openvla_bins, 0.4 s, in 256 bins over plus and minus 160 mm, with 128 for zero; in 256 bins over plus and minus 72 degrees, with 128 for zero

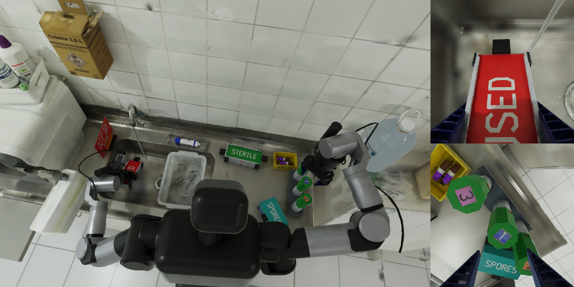R 397 148 1082, -1 47 88, 69 64 -33, 61. L -459 152 1381, 9 -12 99, 99 16 -7, 80. Camera 1239, 1 -47 -88

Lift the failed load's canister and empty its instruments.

128 128 128 128 128 128 149 123 143 146 127 128 128 148
